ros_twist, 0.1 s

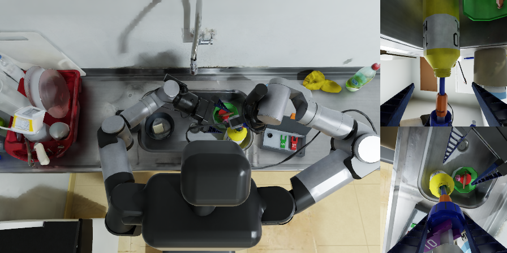R 320 -194 317, 12 11 -99, 94 32 15, 56. L 359 -118 209, -30 -84 -45, 94 -33 0, 102. Camera -18 29 1218, 33 0 -94, -1 -100 0

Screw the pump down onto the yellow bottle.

right_twist: {linear: {x: 0.011, y: 0.014, z: -0.025}, angular: {x: -0.08, y: 0.08, z: 0.00}}
right_gripper: {position: 0.015}
left_twist: {linear: {x: 0.000, y: 0.000, z: 0.000}, angular: {x: 0.00, y: 0.00, z: 0.00}}
left_gripper: {position: 0.103}
